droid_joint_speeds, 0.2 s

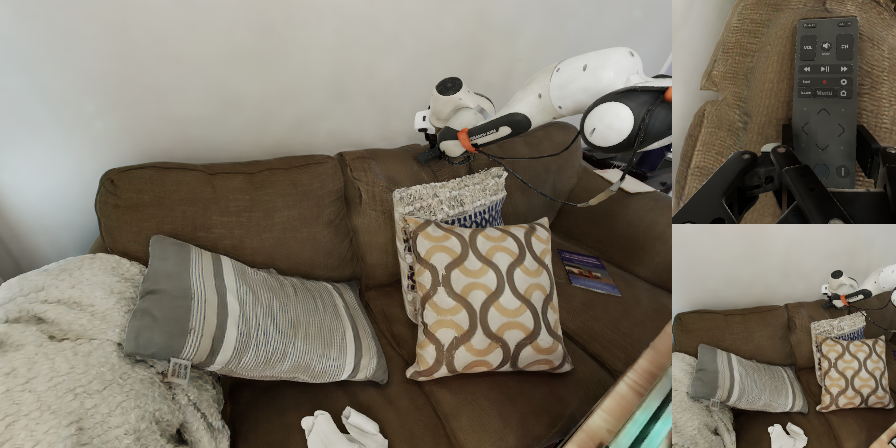R joints -8 71 -4 -47 -39 141 -74, 876 -231 542, 38 -52 -77, -92 -12 -37, 47. Camera 144 674 947, 69 -45 -57, -51 -86 5

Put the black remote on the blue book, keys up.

[0.01, -0.02, -0.02, -0.04, -0.02, 0.01, 0.05, 0.91]
